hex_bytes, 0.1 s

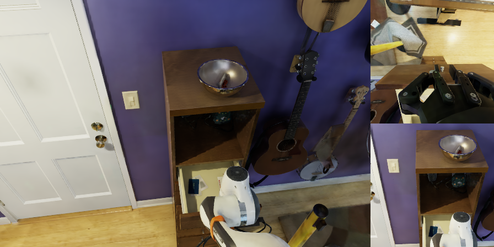R 165 1069 492, -1 100 1, -99 0 -12, 30. Camera 1278, 0 71 70, 100 0 0

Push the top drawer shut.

7FF7F682A8077FF806A6A
